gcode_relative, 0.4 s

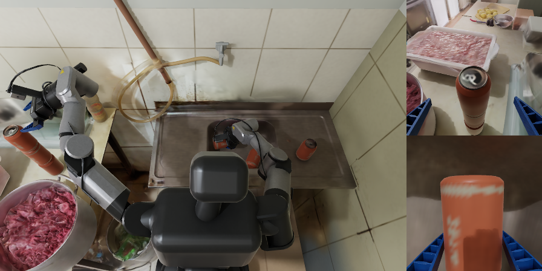R 558 -126 60, 27 26 -93, 91 24 33, 67. L 350 687 548, -27 86 -42, 95 30 1, 101. Camera -190 9 1264, 55 0 -84, 0 -100 0

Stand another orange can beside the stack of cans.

T1 G91 G1 X-15.3 Y-3.6 Z74.9 A0.0 B-0.1 C0.1 S49.9
T2 G91 G1 X0.0 Y0.0 Z0.0 A0.0 B0.0 C0.0 S100.9
